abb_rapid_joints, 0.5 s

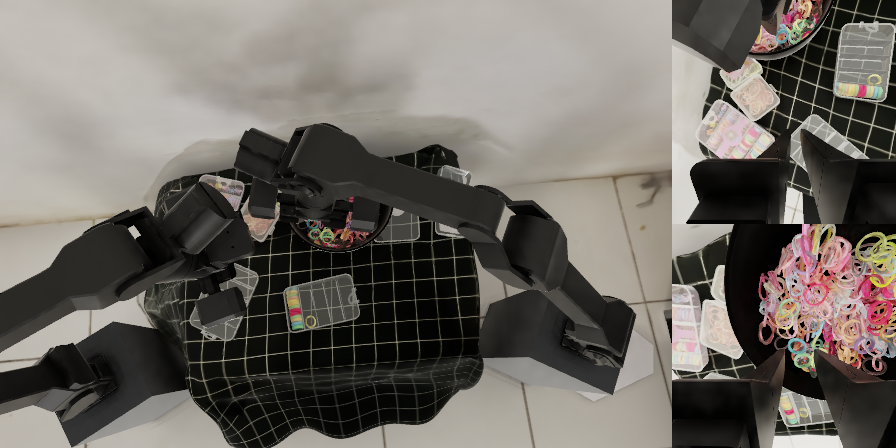R joints 2 136 127 -77 -1 74, 221 24 74, 2 7 -100, -20 -98 -8, 26. L joints 6 77 56 -48 0 20, 165 152 107, 20 -30 -93, -96 -25 -13, 10. Camera -2 6 829, 27 -2 -96, -9 -100 0
T_ROB_R: MoveAbsJ [1.6,135.5,126.9,-77.0,-1.3,73.7], vmax, fine, tool0;
T_ROB_R: g_MoveTo 26.1;
T_ROB_L: MoveAbsJ [5.7,76.9,56.2,-47.8,0.1,20.2], vmax, fine, tool0;
T_ROB_L: g_MoveTo 9.7;

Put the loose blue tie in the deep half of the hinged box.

T_ROB_R: MoveAbsJ [1.6,136.2,126.8,-76.0,-1.4,73.6], vmax, fine, tool0;
T_ROB_R: g_MoveTo 26.7;
T_ROB_L: MoveAbsJ [5.8,77.8,55.5,-47.3,-0.2,20.4], vmax, fine, tool0;
T_ROB_L: g_MoveTo 10.3;
